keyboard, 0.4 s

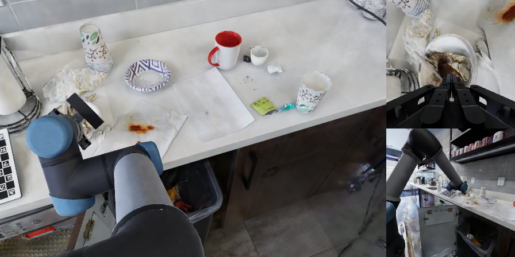R -317 672 513, -21 75 63, 67 58 -46, 1. Camera 759, 0 80 61, 100 0 0

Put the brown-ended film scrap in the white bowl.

> d4 r1 s16 k6 e12 j7 x1
